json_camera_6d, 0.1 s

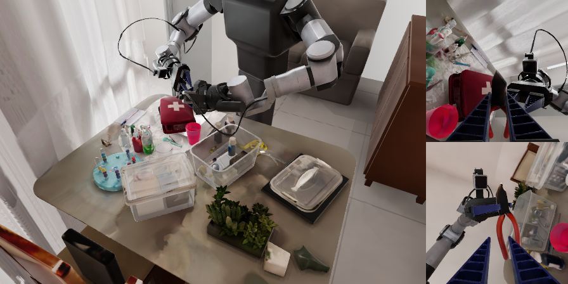R -98 -214 1174, 35 59 -73, -32 81 50, 30. L -111 -172 1118, -77 -11 63, 4 -99 -12, 24. Camera 818, 1 -77 -64
{"right": {"position": [-0.098, -0.214, 1.174], "rotation": [-0.881, -0.052, -0.471, -0.315, 0.806, 0.501], "gripper": 0.030}, "left": {"position": [-0.111, -0.172, 1.118], "rotation": [-0.635, 0.068, -0.769, 0.039, -0.992, -0.120], "gripper": 0.024}}

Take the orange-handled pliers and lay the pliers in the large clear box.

{"right": {"position": [-0.109, -0.236, 1.197], "rotation": [-0.878, -0.058, -0.475, -0.321, 0.808, 0.495], "gripper": 0.046}, "left": {"position": [-0.094, -0.154, 1.109], "rotation": [-0.670, 0.089, -0.737, -0.069, -0.996, -0.057], "gripper": 0.000}}
